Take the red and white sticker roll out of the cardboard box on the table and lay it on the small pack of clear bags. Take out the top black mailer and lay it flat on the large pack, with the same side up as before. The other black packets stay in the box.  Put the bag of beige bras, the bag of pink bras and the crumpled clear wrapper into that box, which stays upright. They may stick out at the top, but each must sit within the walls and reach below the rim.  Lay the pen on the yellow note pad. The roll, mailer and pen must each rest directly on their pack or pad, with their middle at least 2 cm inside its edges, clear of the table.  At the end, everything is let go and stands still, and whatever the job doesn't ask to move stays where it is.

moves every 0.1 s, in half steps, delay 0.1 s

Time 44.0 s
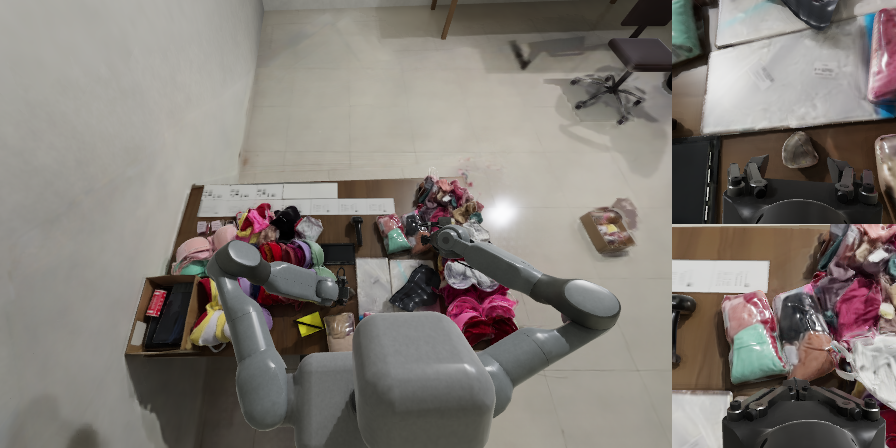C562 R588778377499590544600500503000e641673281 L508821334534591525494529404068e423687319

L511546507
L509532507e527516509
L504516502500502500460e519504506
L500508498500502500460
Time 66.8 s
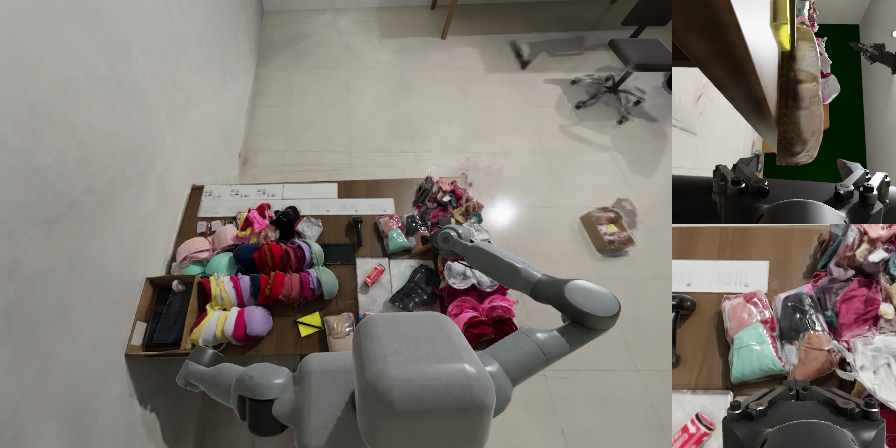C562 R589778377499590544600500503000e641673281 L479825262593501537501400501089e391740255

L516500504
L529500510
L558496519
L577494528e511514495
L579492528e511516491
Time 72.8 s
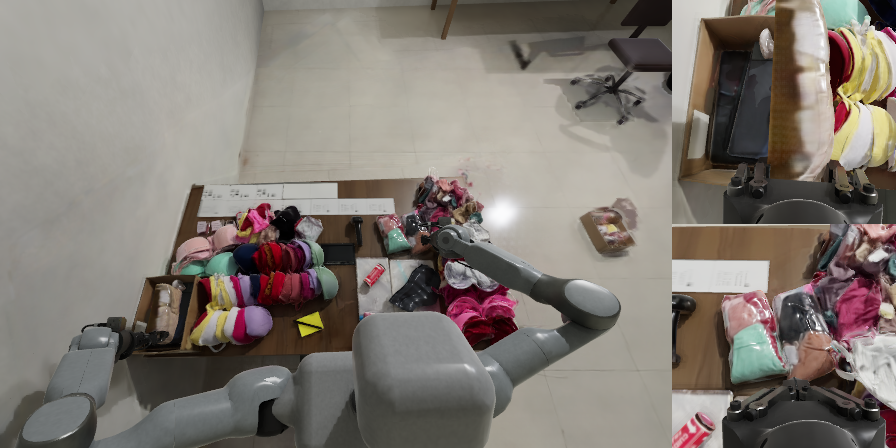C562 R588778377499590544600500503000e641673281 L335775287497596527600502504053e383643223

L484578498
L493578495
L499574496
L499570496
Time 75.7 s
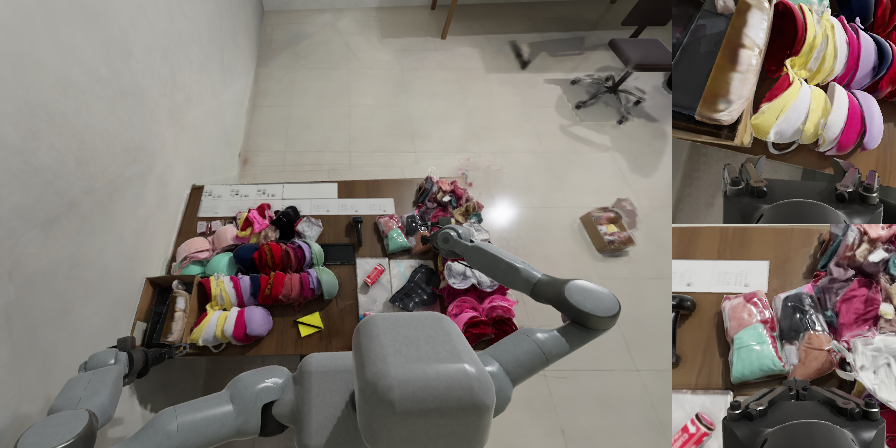C562 R588778377499590544600500503000e641673281 L368775274525592530592468523078e389636218

L642516474501478458506e500500500
L640518475501478460500e493506505
L642522474499478460506
L644524476499478458500
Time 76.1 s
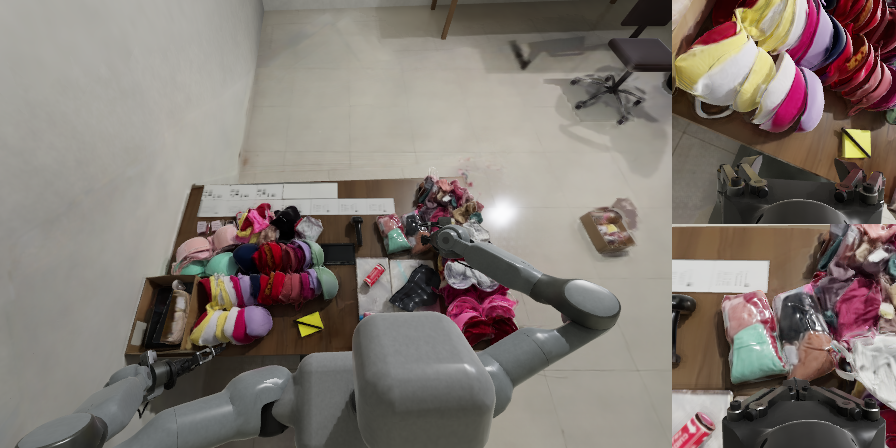C562 R588778377499590544600500503000e641673281 L395779269544582536574444536084e387639218

L641526482503484460505
L639528483505488464500
L639530485508498469500
L639532483512508471500
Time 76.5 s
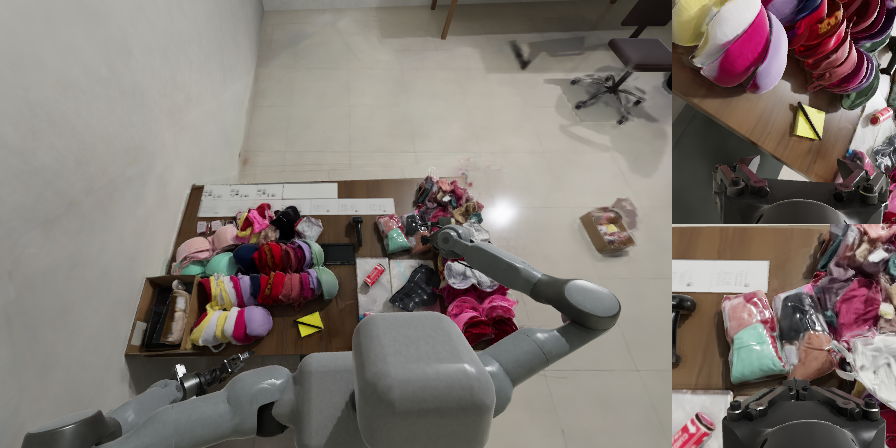C562 R588778377499590544600500503000e641673281 L423785265560568543555427539089e381649221

L637534485511512473500
L635538487511512475500e457604551
L634540489511512475500e462618558
L633542485511512475500
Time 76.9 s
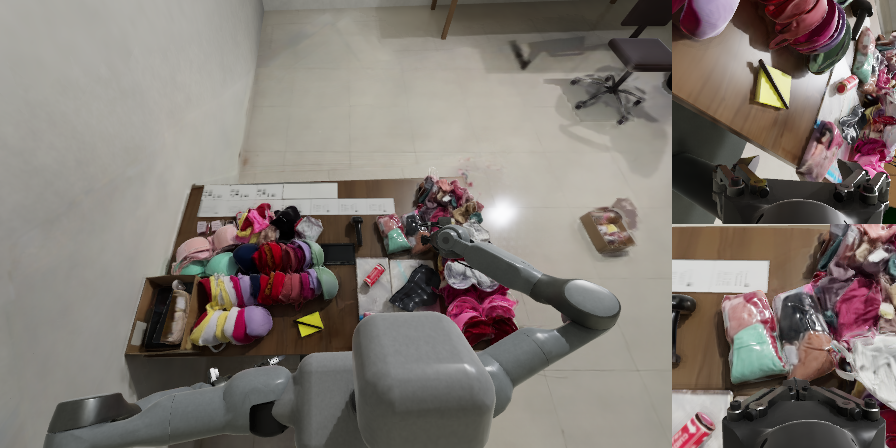C562 R588778377499590544600500503000e641673281 L450793264574552542544414527089e373670229

L627546486511512477500
L625548484509512477500
L625550486511512477500
L625550486511512477500
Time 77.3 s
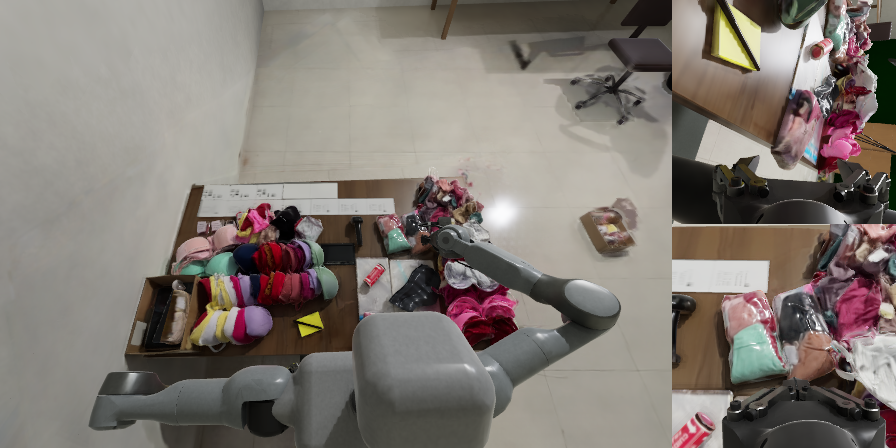C562 R588778377499590544600500503000e641673281 L477803262585535539531406516089e372698240

L621552487511512479500
L614556488511510479500e552640519
L593562496511508477500e562634508
L574570503511504477500
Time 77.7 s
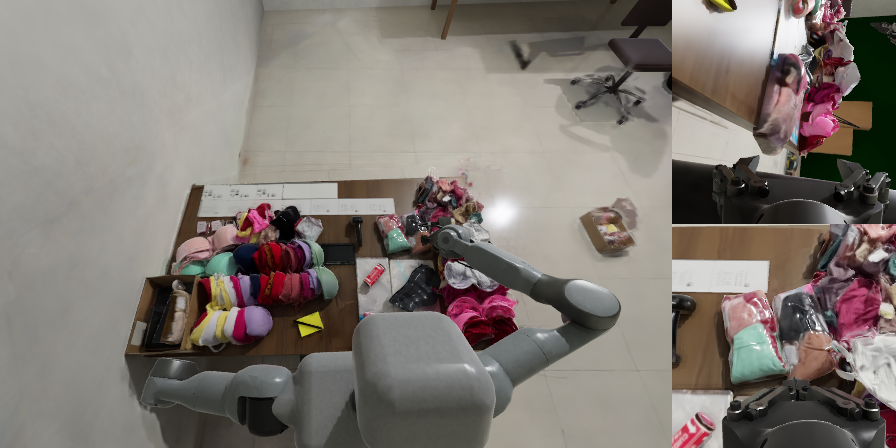C562 R588778377499590544600500503000e641673281 L501812260592516534515401506089e382727246

L545572508508502483500
L531566506506500485500
L515554506505500491500
L511542505503500492500
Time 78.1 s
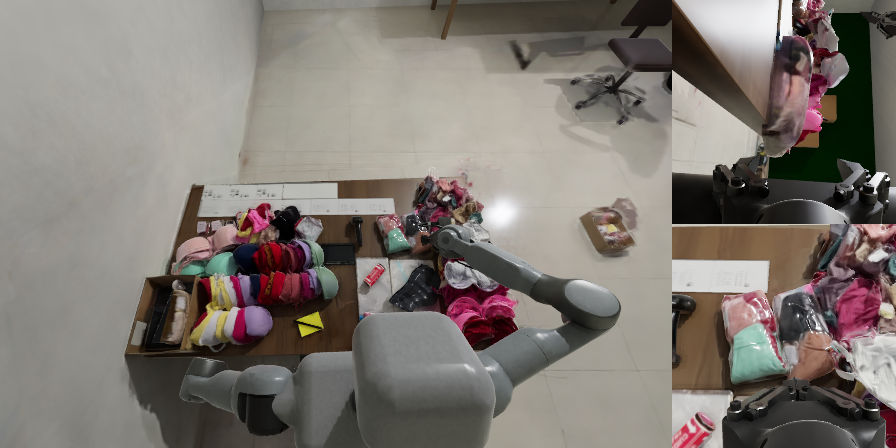C562 R588778377499590544600500503000e641673281 L510824261594503534502400501089e393744247

L501524506
L498512502
L496502499
hold
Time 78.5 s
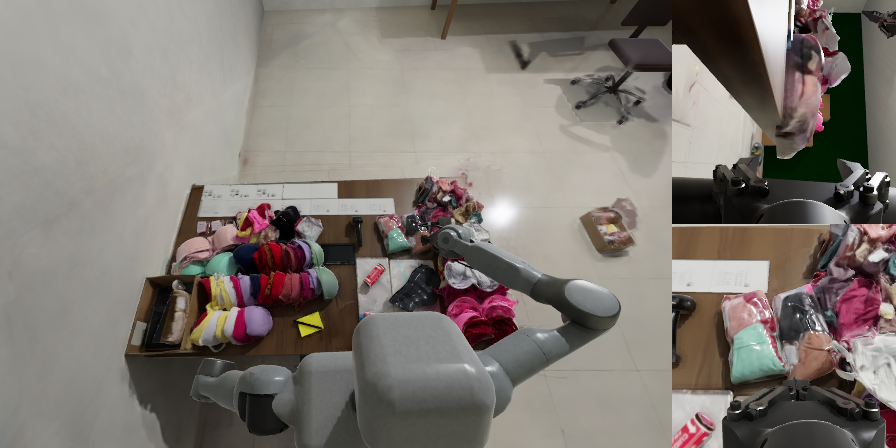C562 R588778377499590544600500503000e641673281 L510827261594501534501400501089e398749247

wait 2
L515498508
L531498512500502500500
L559496524
L577496530
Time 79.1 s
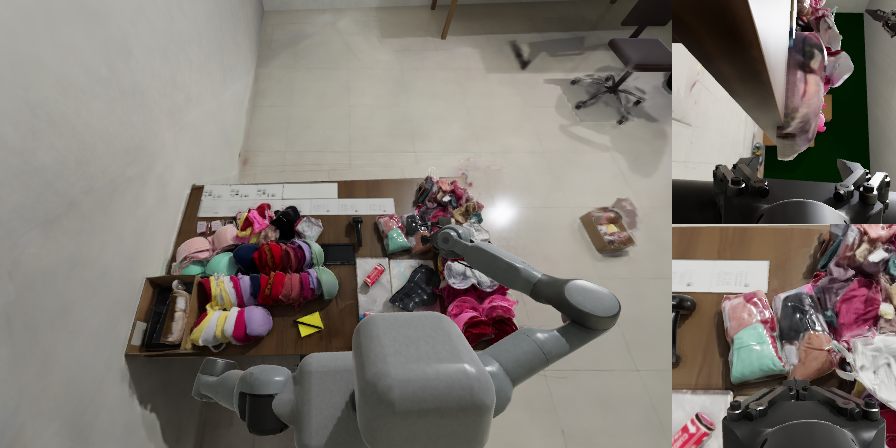C562 R588778377499590544600500503000e641673281 L516827263594502534502400501089e400751248

L581492528
L573494527
L554496523e523518497
L540496519e517514494
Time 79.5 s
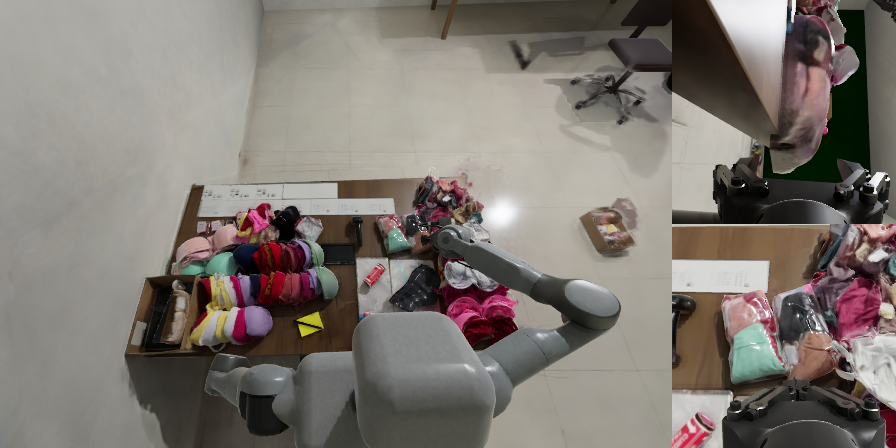C562 R588778377499590544600500503000e641673281 L530826268594501533501400501089e405755250

L517500508500500500460
L508500499500500500460
L500502500502500502460
L500500500502500500460
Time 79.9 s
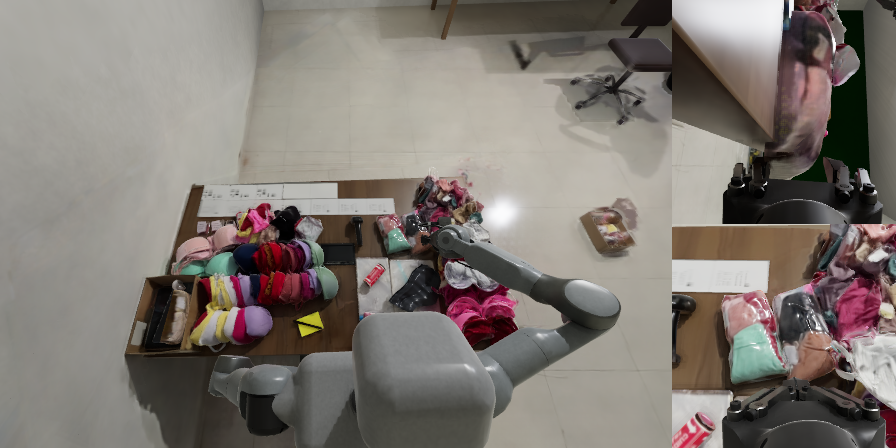C562 R588778377499590544600500503000e641673281 L532827269594501533501400501048e407756250

L500498500500500500470
L500500500500500500480
L502500500500500500482
L500500500500500500482
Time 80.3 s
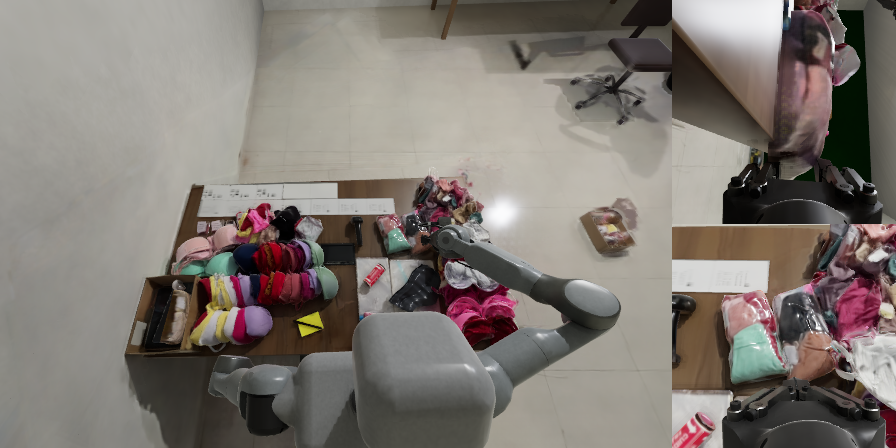C562 R588778377499590544600500503000e641673281 L532827269594501533501400501036e406756250

L500500500500500500483
hold
L500484500
L500468500
L500436500
L504414501
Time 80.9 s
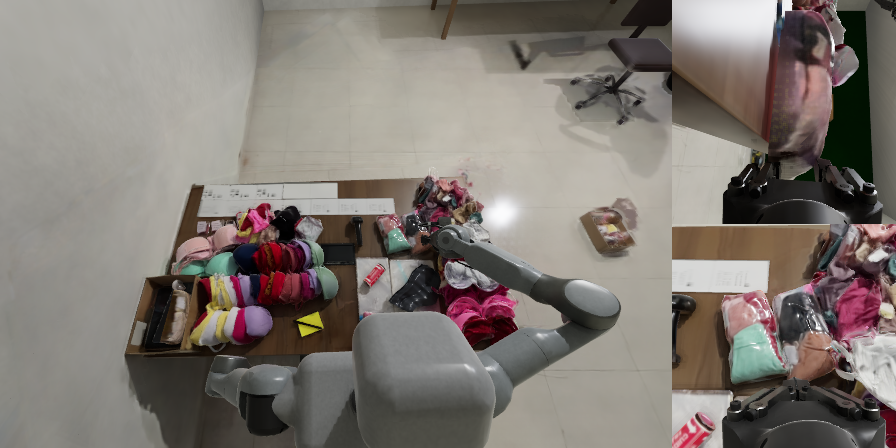C562 R588778377499590544600500503000e641673281 L532822269594503534502400501036e403753250

L504410501
L506416499e463466489
L504436499e473476487
L504450501
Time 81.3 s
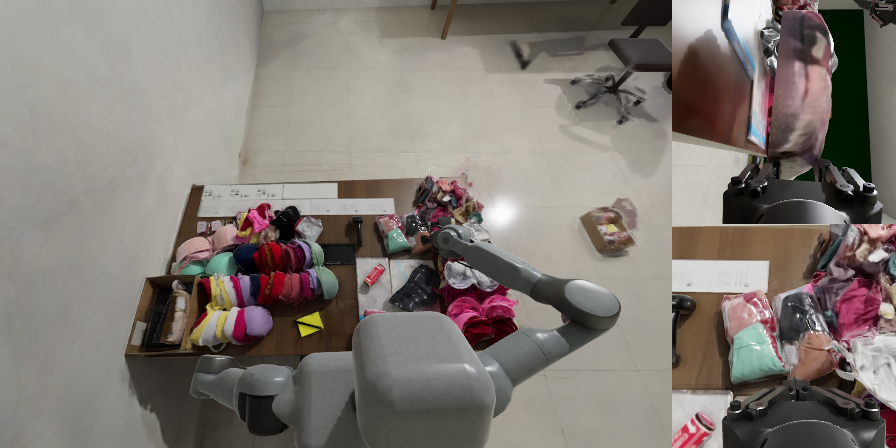C562 R588778377499590544600500503000e641673281 L532807269594502534502400501036e396747249

L502474500
L502488500
L500496502
L500496502
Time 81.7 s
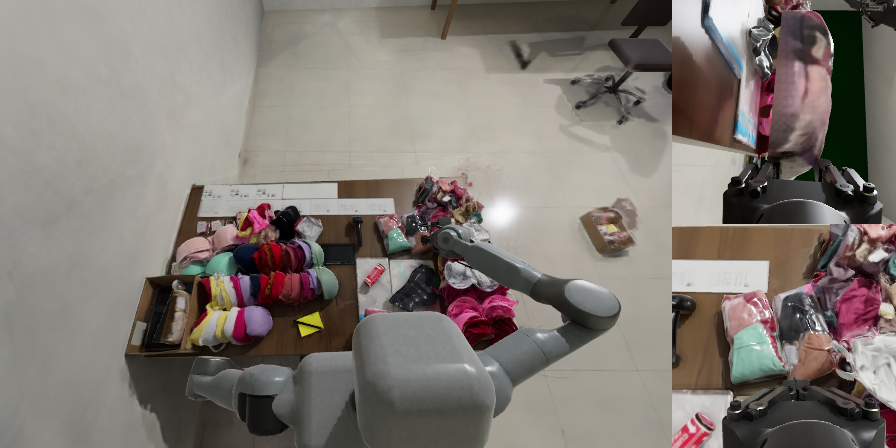C562 R588778377499590544600500503000e641673281 L532804269594502533501400501036e394745248

L500496502
L502496500
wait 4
L490488501
L478476501
L455454502
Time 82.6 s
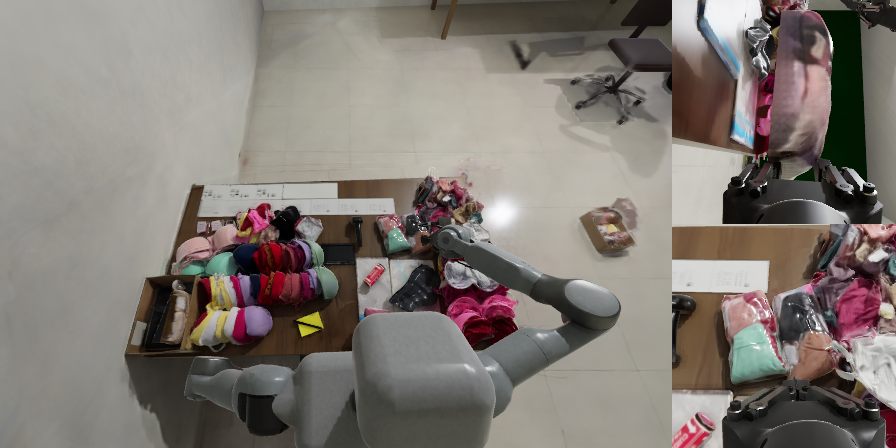C562 R588778377499590544600500503000e641673281 L530802269594501534501400501035e391741248

L443436503
L419422504
L403414504
L384426505499500510490
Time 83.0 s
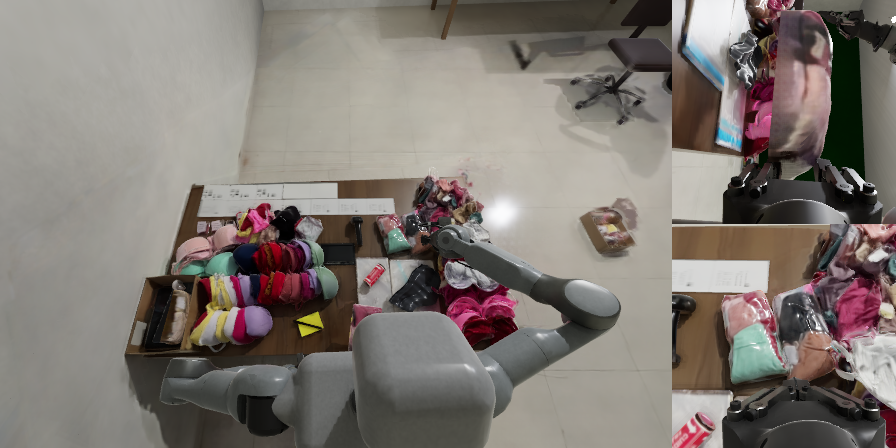C562 R588778377499590544600500503000e641673281 L514788270594501533501400500035e381724245

L380436507499498520490e441340456
L374452506501498526490e458332452
L372464506500496528490
L368476507498496528490
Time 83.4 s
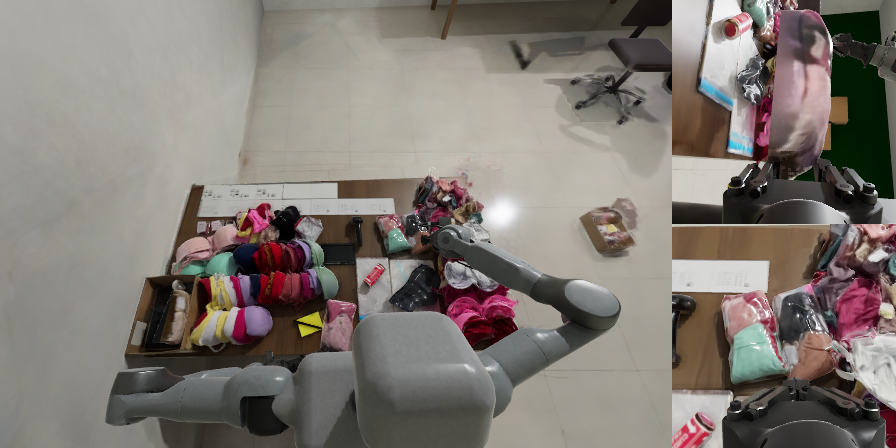C562 R588778377499590544600500503000e641673281 L487778272592518535519402500035e372692238

L366480507498496528490
L363484513500496530490
L361484513500496530490
L361486515500496530490
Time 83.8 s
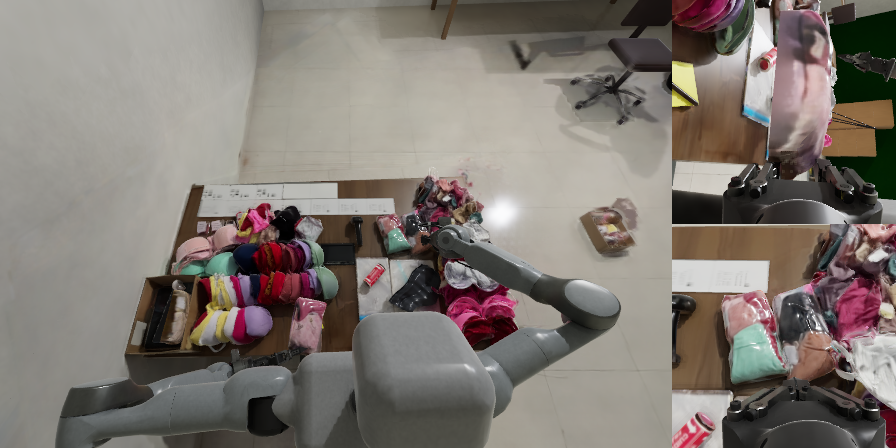C562 R588778377499590544600500503000e641673281 L460774274586536537538408501035e374664232

L357490514500496530490
L355488514502496533490e536414499
L353490514502496533490e536424505
L353492512500496534490
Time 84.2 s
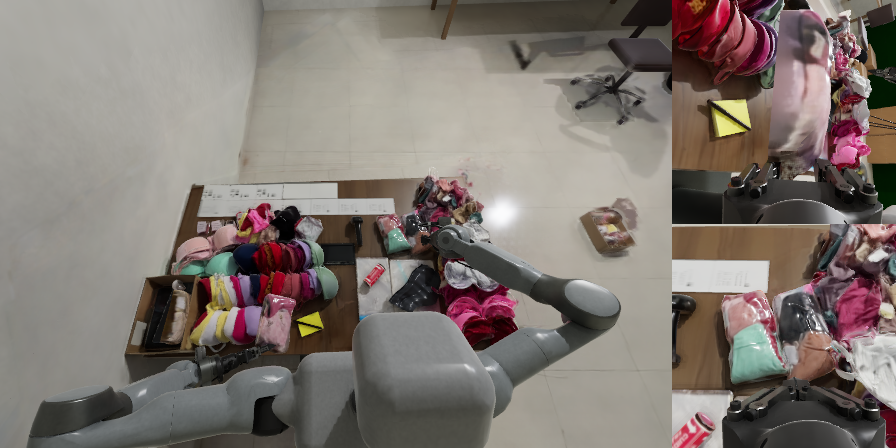C562 R588778377499590544600500503000e641673281 L432771276575553539557418501035e381646229

L353494512500496534490
L353492514502498534490
L353492514502498534490
L351490513501496536490
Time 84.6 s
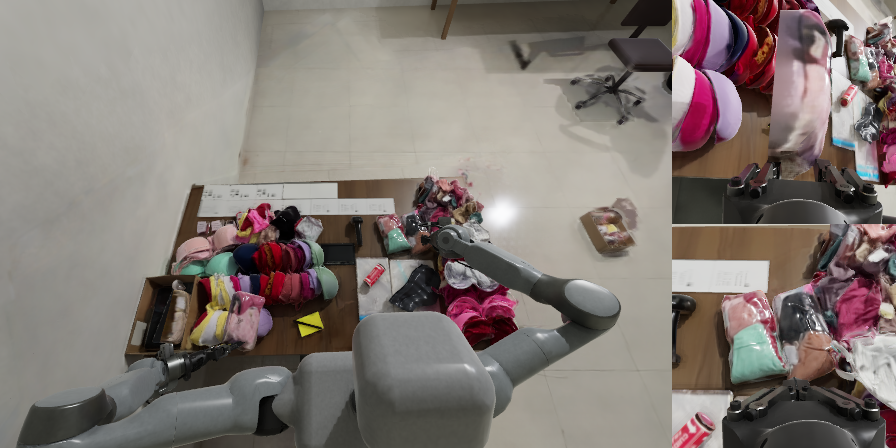C562 R588778377499590544600500503000e641673281 L404769279560569541575433501035e386637228

L351490513501496536490
L351490513502498534490
L349490513502498534490
L347490513501496536490
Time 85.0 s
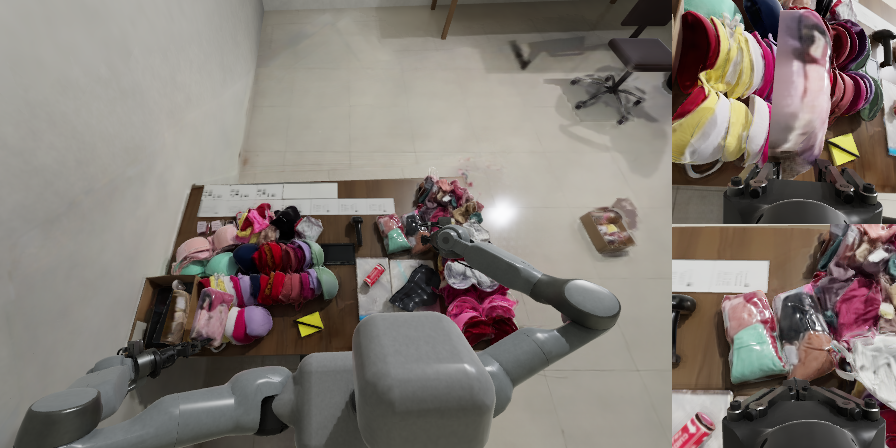C562 R588778377499590544600500503000e641673281 L376768281542580543588453502035e388635228

L347488513501496536490
L349488513502498534490
L349490513504498535490
L353490512504498535490
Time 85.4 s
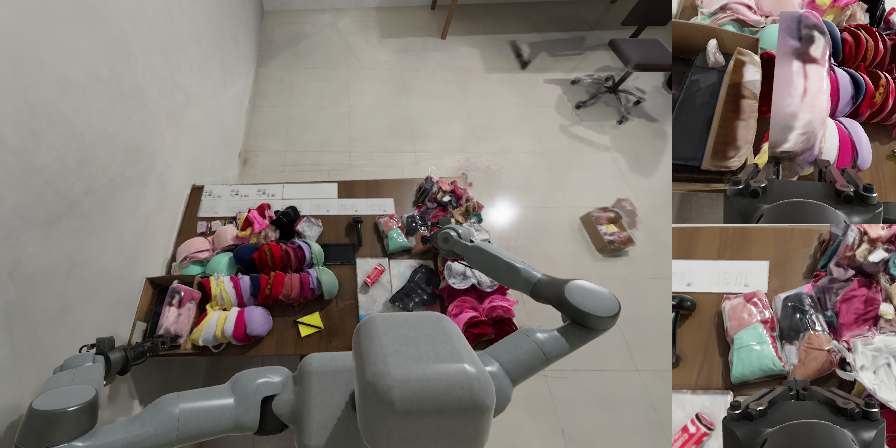C562 R588778377499590544600500503000e641673281 L347765284521587545597475502035e387636229

L356488510502496534490
L371500512502496533490
L390514510502498531490
L429544505500498518490
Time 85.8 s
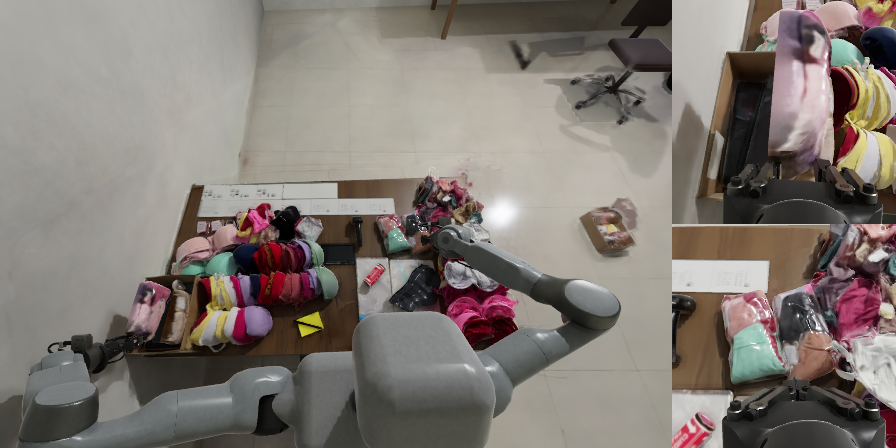C562 R588778377499590544600500503000e641673281 L322766286500589546600498504035e383641230

L455562502499498506490
L480576499
L488576498
L495580495
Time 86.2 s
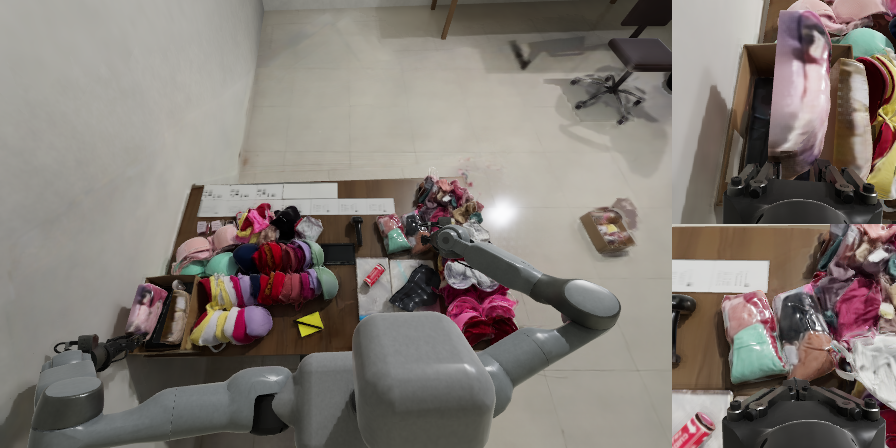C562 R588778377499590544600500503000e641673281 L317780288498588547600500504035e378652232

L497582494
L495574493
L495568493
L493550493
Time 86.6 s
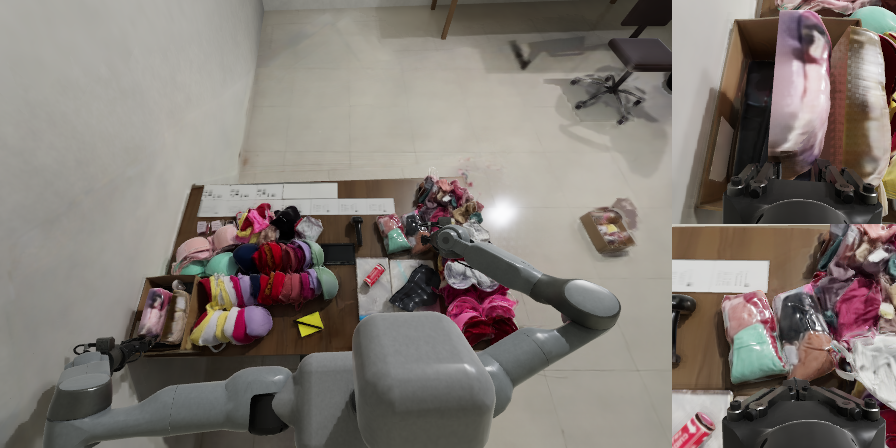C562 R588778377499590544600500503000e641673281 L318795288498588547600500504035e374661234

L493538493
L489518495500500502518
L493508495500500502518
L493502493498500502514
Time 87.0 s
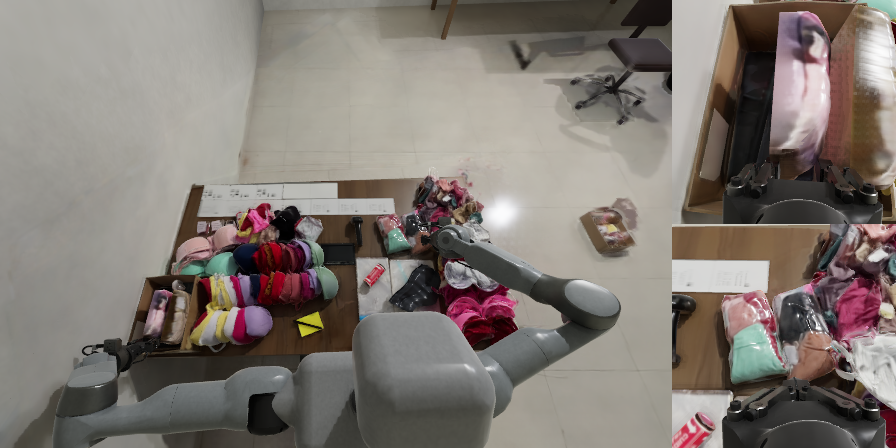C562 R588778377499590544600500503000e641673281 L318800288498588547600500504049e373666234

L495502491
L497502494
L495502495
L497500496
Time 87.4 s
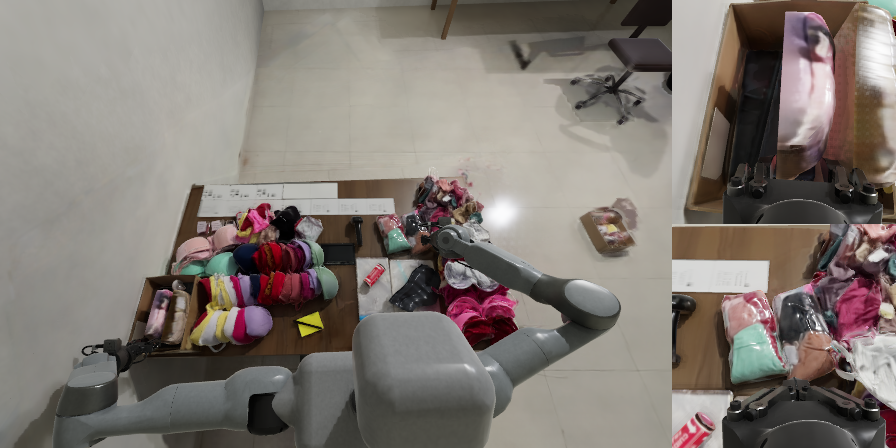C562 R588778377499590544600500503000e641673281 L317800287498589546600500503052e373666234

hold
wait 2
L499488494
L500476488
L499452476
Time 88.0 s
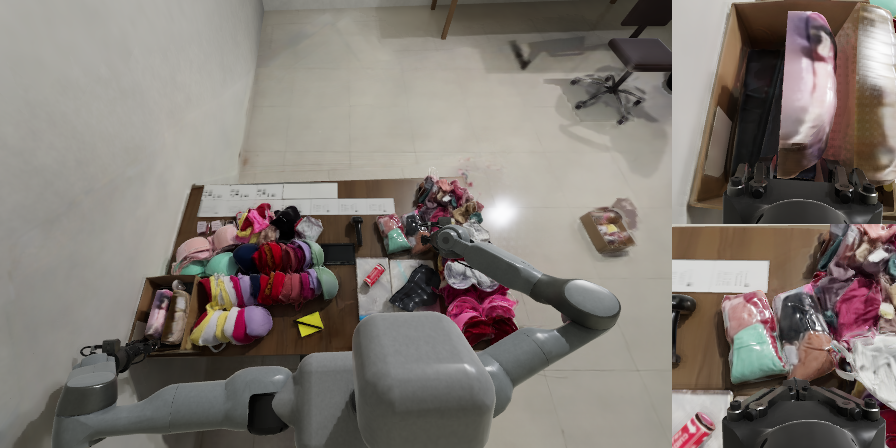C562 R588778377499590544600500503000e641673281 L317798286498589546600501504052e374663234

L504436466
L501426462
L505426462
L504436468
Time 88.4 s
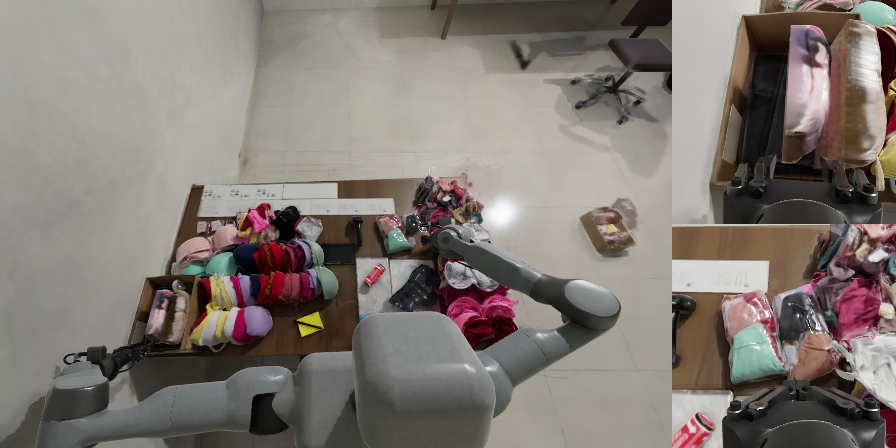C562 R588778377499590544600500503000e641673281 L317784278498589546600501504052e377653233

L504446472
L504462482
L502472486
L502486496
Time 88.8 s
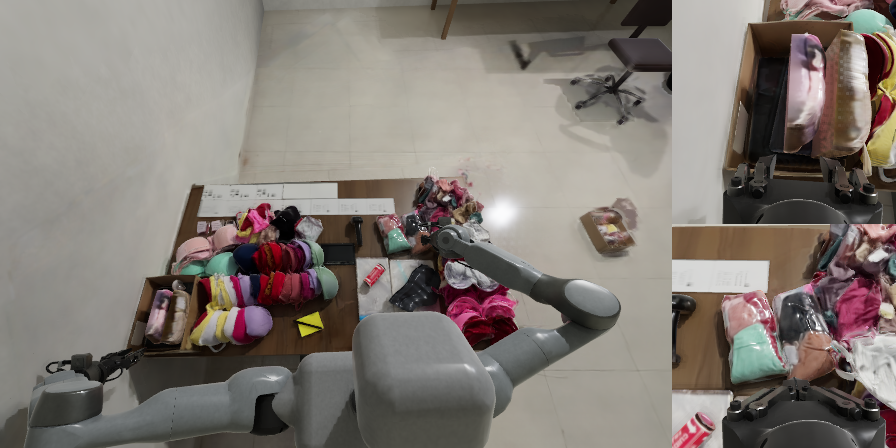C562 R588778377499590544600500503000e641673281 L317775274498589545600501504052e380646232

L502494500
L504500502
hold
hold
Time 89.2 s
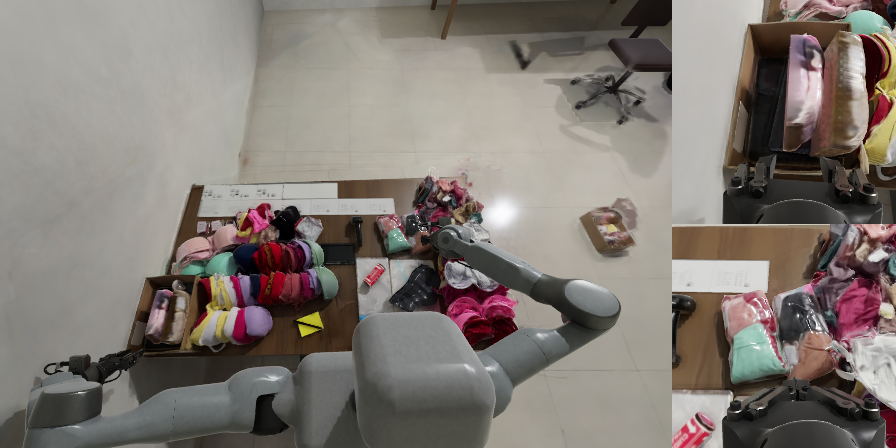C562 R588778377499590544600500503000e641673281 L317775273498589545600501504052e381645231

hold
hold
hold
hold
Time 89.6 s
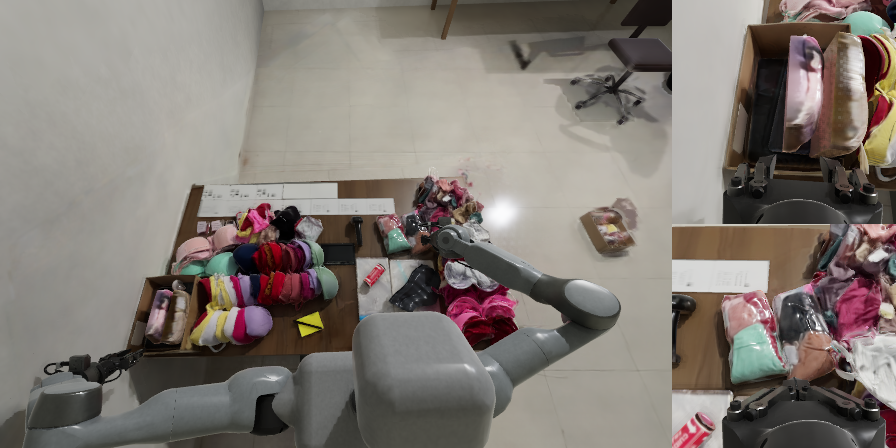C562 R588778377499590544600500503000e641673281 L317775274498589546600501504052e381645231

hold
hold
hold
hold
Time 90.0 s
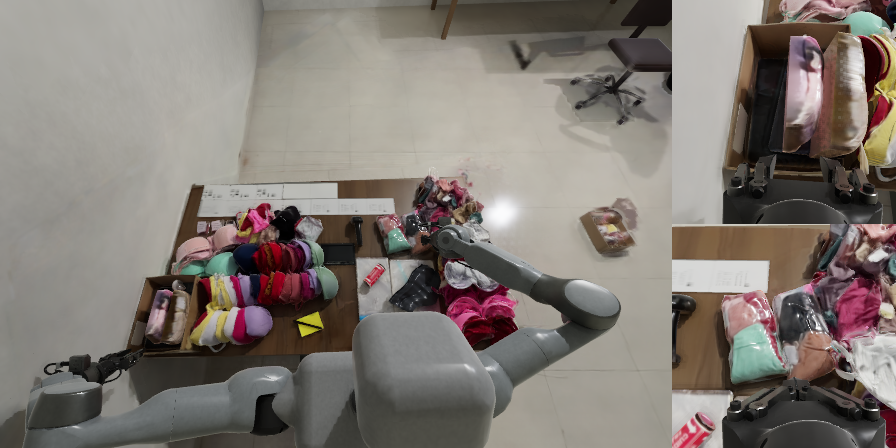C562 R588778377499590544600500503000e641673281 L317775274498589546600501504052e381645231

hold
hold
hold
hold
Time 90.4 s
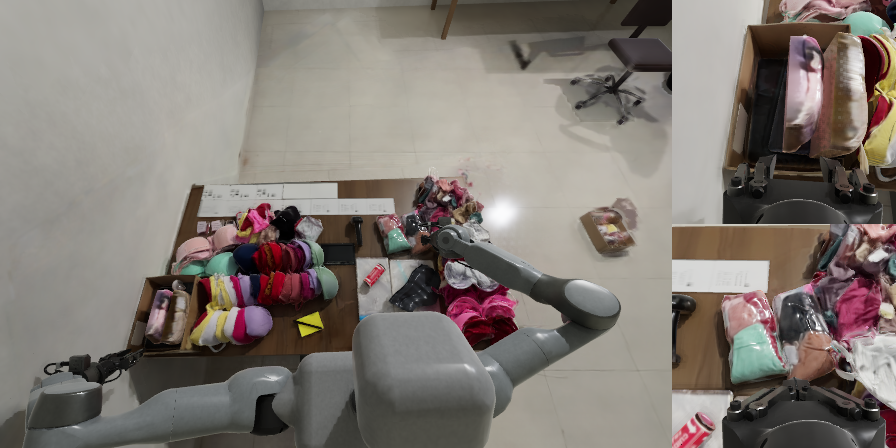C562 R588778377499590544600500503000e641673281 L317775274498589546600501504052e381645231

done
